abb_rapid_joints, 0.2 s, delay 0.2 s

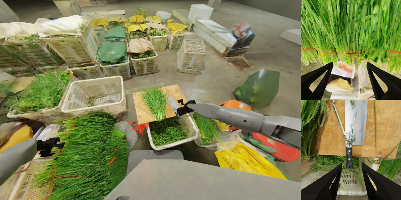R joints -54 -57 92 100 -107 -40 -39, 496 -238 425, 18 6 -98, 29 -96 0, 52. L joints -15 73 -31 -49 -18 -20 33, 206 873 330, 0 17 -99, -100 -9 -1, 89. Torso joints -606. Base. Camera 162 59 1176, 54 -1 -84, 0 -100 1
T_ROB_R: MoveAbsJ [-53.5,-56.7,91.9,99.8,-106.6,-39.8,-39.2], vmax, fine, tool0;
T_ROB_R: g_MoveTo 52.5;
T_ROB_L: MoveAbsJ [-14.6,73.0,-31.1,-48.8,-18.3,-19.9,33.1], vmax, fine, tool0;
T_ROB_L: g_MoveTo 88.9;
Set_torso [-605.7];
Set_base [0.0,0.0,0.0];

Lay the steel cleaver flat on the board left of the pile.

T_ROB_R: MoveAbsJ [-53.5,-56.5,91.9,99.7,-106.6,-39.8,-39.1], vmax, fine, tool0;
T_ROB_R: g_MoveTo 52.8;
T_ROB_L: MoveAbsJ [-15.2,73.3,-31.2,-50.0,-18.4,-19.5,32.8], vmax, fine, tool0;
Set_base [-0.1,0.0,0.0];
